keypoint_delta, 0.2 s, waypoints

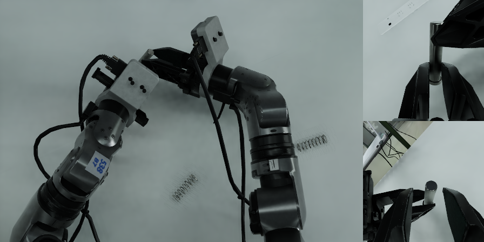R -44 846 274, -90 19 39, 42 63 66, 31. L -72 872 264, 27 54 79, 80 33 -50, 11. Camera 969, 0 98 20, 100 0 0

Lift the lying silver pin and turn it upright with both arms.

R496503502502507504499501498 L500500500491496506509504494
